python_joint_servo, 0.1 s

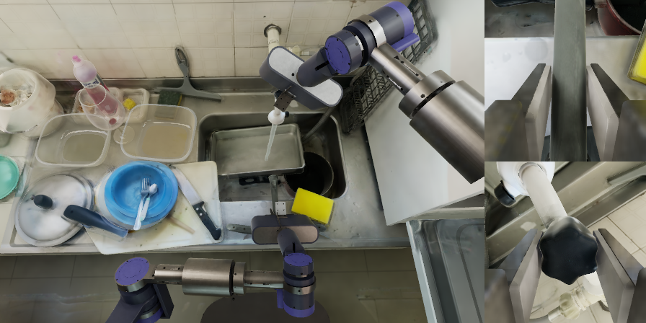R joints 16 98 104 23 -15 58 -121, 730 4 322, 42 13 -90, 42 85 31, 29. L joints 34 96 -16 -81 -23 100 -88, 489 0 59, 49 1 -87, 1 -100 0, 19. Camera 318 110 914, 37 -1 -93, -1 -100 1
right.servo_j([0.286, 1.710, 1.819, 0.400, -0.270, 1.009, -2.104])
right.gripper.move(0.029)
left.servo_j([0.591, 1.671, -0.284, -1.412, -0.395, 1.749, -1.544])
left.gripper.move(0.019)

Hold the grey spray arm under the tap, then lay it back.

right.gripper.move(0.024)
left.servo_j([0.598, 1.668, -0.284, -1.426, -0.388, 1.754, -1.551])
left.gripper.move(0.000)
